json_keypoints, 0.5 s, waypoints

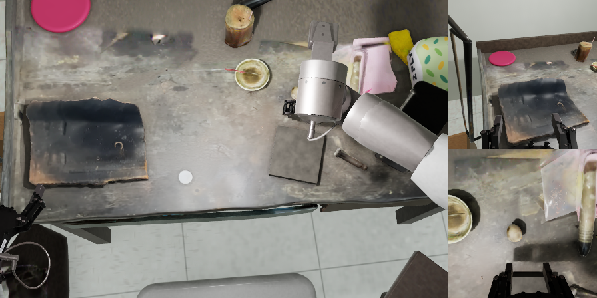R 492 -169 38, 19 -5 -98, -25 -97 0, 43. L 359 333 152, 92 -26 -28, -26 -97 5, 70. Camera 162 6 1023, 27 -2 -96, -6 -100 0
{"right": {"points": [468.2, -162.4, 156.0, 499.5, -138.0, 38.4, 483.7, -199.5, 38.5]}, "left": {"points": [248.6, 364.3, 186.3, 347.8, 289.5, 154.7, 371.0, 376.6, 150.3]}}

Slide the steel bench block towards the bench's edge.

{"right": {"points": [465.0, -161.7, 138.3, 497.5, -138.1, 20.9, 481.3, -198.5, 21.0]}}
